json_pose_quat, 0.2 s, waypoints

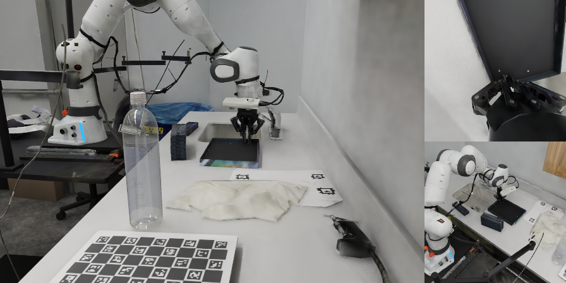R 634 0 27, 1 3 -100, -94 33 0, 17. Camera 635 -1264 387, -10 95 -28, 99 11 -1
{"arm": {"position": [0.634, 0.000, 0.027], "rotation": [0.010, -0.577, 0.817, 0.010], "gripper": 0.017}}

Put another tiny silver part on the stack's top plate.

{"arm": {"position": [0.633, 0.002, 0.030], "rotation": [-0.003, -0.576, 0.818, 0.001]}}
